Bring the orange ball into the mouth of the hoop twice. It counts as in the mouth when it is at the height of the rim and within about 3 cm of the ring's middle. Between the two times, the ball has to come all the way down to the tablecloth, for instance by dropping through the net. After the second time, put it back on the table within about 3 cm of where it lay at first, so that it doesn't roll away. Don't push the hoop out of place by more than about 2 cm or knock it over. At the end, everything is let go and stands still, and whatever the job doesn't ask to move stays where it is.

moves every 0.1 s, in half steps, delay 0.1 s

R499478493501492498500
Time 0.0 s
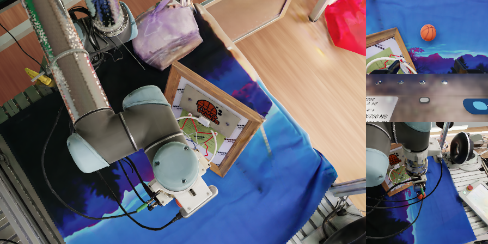C576 R496763274499600501579500561107

R498458484501484498500
R494438452502470496500
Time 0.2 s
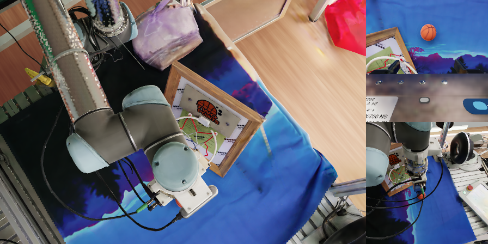C576 R496759273500600501576500565107

R490438429504462495500
R487436410504456495500
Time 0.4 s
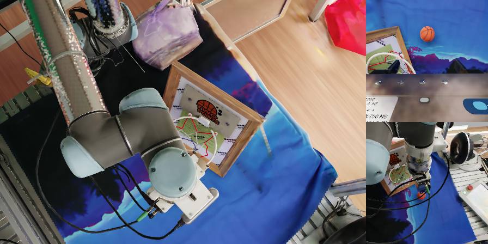C576 R495755269500600502571499571107

R487440410504456495500
R488450422502462494500
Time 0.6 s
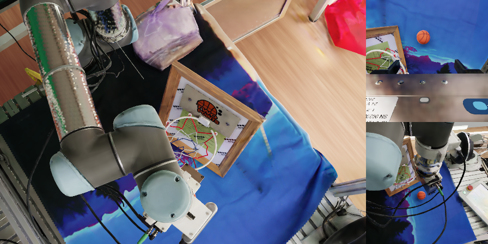C576 R494748259502600504557496582107

R490460435502468494500
R495480465501482498500
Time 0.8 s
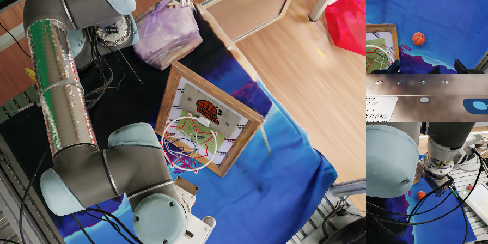C576 R493744253503600505548494588107

R498492484500494500500
hold
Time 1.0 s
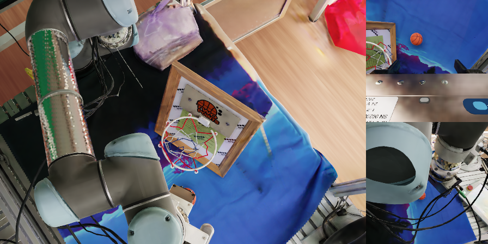C576 R492743251503600505545494589107

hold
hold
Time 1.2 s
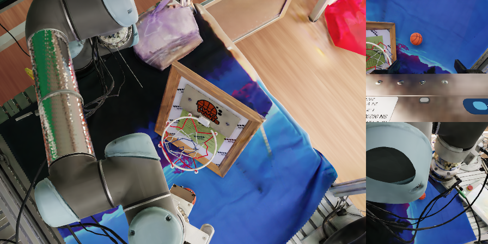C576 R492743251503600505545494589107

R501504498500496500500
R503514499503490499500
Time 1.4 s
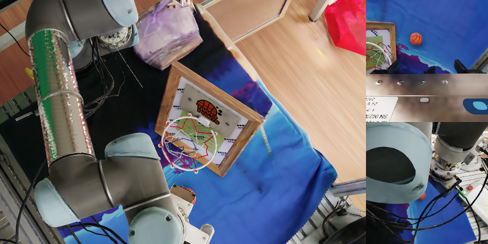C576 R492743251503600505545494589107

R506530500503480499500
R512546503503472499500
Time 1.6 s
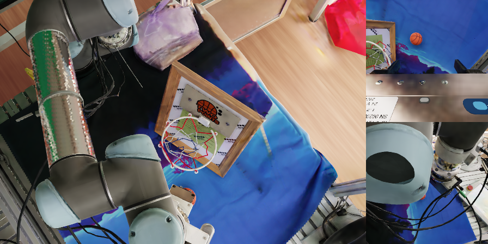C576 R493745251503600506540493591107

R514560503503464499500
R515568506503456497500
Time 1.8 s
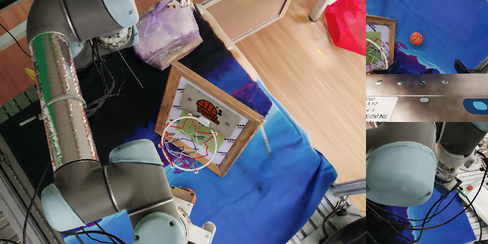C576 R494750251503600507530493595107

R514578508506448496500
R516588513507444494500
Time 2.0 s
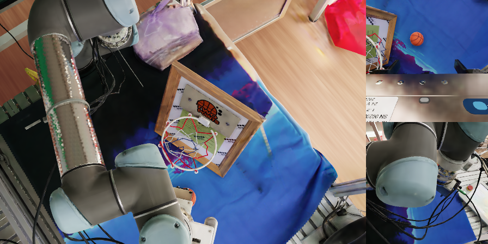C576 R495757251503600509514491599107

R517594518507442494500
R515598521505440493500
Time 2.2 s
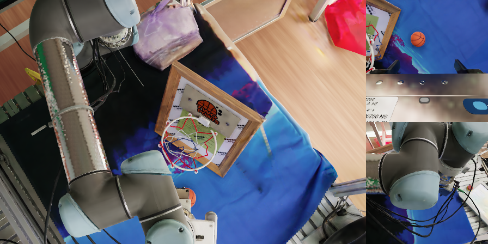C576 R496764252503599511500489599107

R514598523505440493500
R513598527506440491500
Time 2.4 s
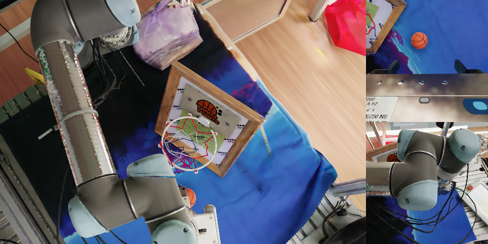C576 R498775255502599513476488596107

R510592530506442491500
R507586531506446491500
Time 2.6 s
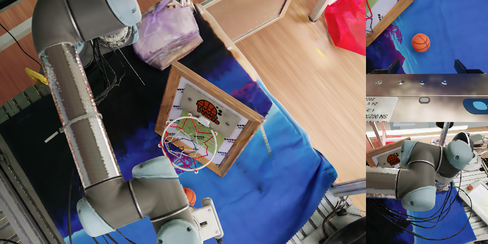C576 R499784257503599516458487590107

R507578531505452493500
R506568528505458493500
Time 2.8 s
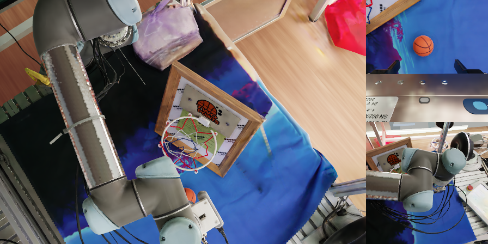C576 R499789259502598517447487584107

R503558525505464493500
R501542520504474495500
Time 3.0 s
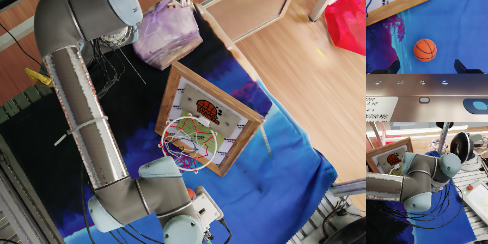C576 R500796262502598519434487574107

R501526513502484496500
R501512507501494498500
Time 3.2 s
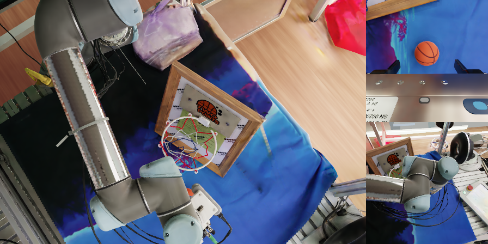C576 R500799264502598520430487570107

R501504503
hold
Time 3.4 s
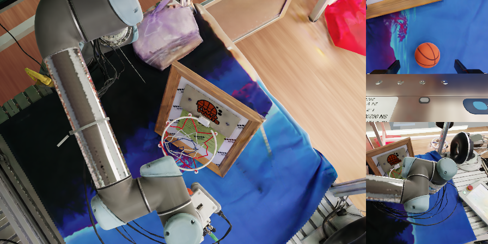C576 R500800264502598521429487569107

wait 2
R501526503
R503576514
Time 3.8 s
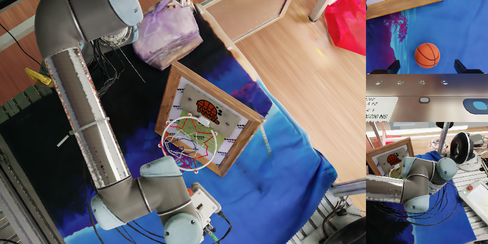C576 R500801264502598520429487569107

R503598520
R504564517
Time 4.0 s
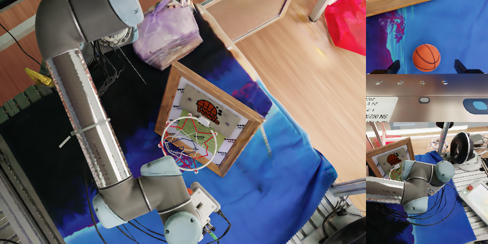C576 R500810266502598520429487569107

R502520505
hold
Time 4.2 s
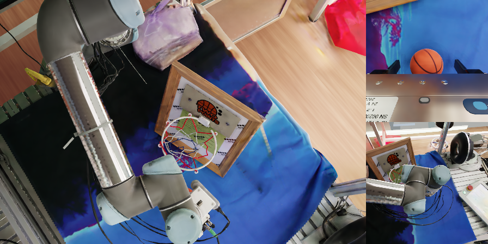C576 R501813266502598520429487569107

hold
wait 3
R500502500500500500460
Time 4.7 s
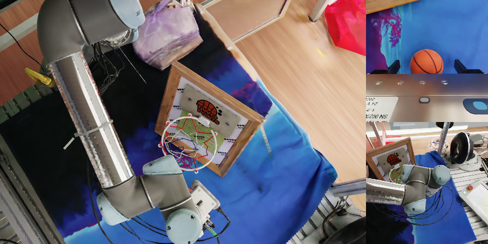C576 R501813267502598520429487569107

R500500500500500500460
R500500500500500500460
